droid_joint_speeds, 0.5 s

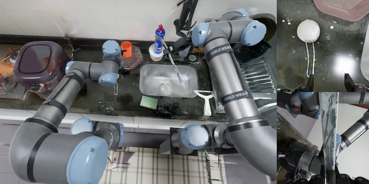R joints -79 -76 -103 -119 160 -231, 308 -104 467, -33 89 -31, -43 15 89, 17. L joints -92 -73 -133 -59 90 -13, 349 134 158, 10 -1 -99, 19 -98 2, 54. Camera -125 -11 1005, 40 2 -91, 6 -100 0

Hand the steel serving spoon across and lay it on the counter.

[0.00, 0.00, 0.00, 0.00, 0.00, 0.00, 1.00, 0.00, 0.00, 0.00, 0.00, 0.00, 0.00, 0.38]
